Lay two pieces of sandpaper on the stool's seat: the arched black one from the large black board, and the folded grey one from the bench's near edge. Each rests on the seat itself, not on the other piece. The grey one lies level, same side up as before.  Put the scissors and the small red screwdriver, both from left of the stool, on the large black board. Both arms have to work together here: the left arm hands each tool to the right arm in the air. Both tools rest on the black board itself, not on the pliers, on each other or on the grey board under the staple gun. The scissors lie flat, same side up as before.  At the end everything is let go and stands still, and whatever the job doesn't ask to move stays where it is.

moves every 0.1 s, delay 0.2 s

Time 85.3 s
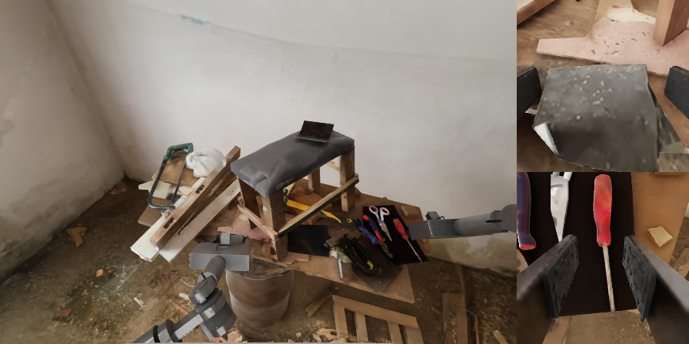C540 R629669368496586551600501507033e645647266 L481683372510558581600493493094e418661257 E500540

L500500499500500500495
L500500500500500500495
L500500500500500500495
L500500500500500500495
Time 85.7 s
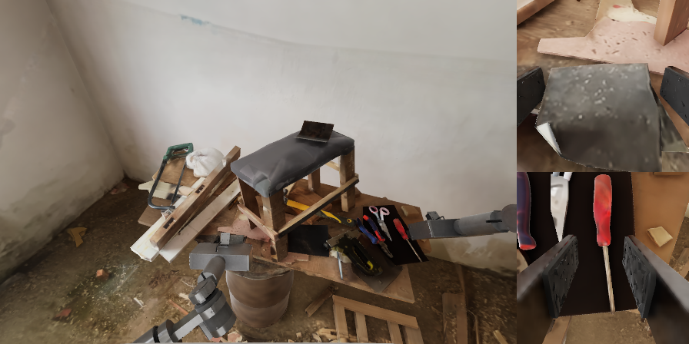C540 R629669368496586551600501507033e645647267 L481683372509558581600494493087e418661257 E500540

L500500500500500500495
L500500500500500500495
L500500500500500500495
L500500500500500500495
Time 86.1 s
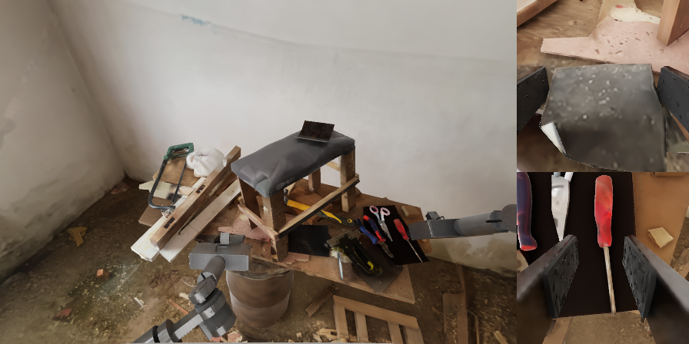C540 R629669368496586551600501507033e645647266 L480683372509558581600494493081e418661257 E500540

L500500500500500500495
L500500500500500500508
hold
hold
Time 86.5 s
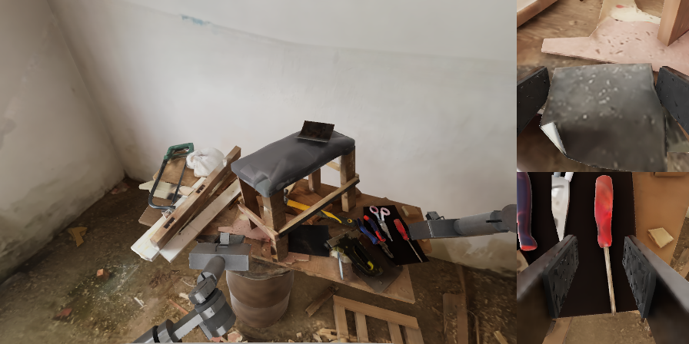C540 R629669368496586551600501507033e645647266 L480683372509558581600494493079e418661257 E500540

hold
L497496499500505500500
L494493499500509500500
L489491499500513500500
L487488500501517500500
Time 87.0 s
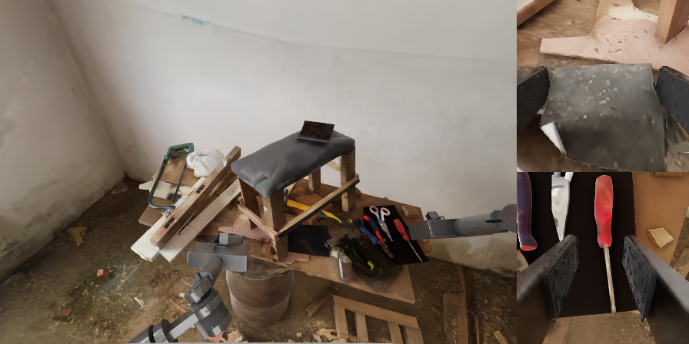C540 R629669368496586551600501507033e645647266 L480683371513559580599494488079e414661258 E500540

L485481505503517499500
L484475509504517498500e449490516
L484467514506516497500e448485518
L484462517507515495500
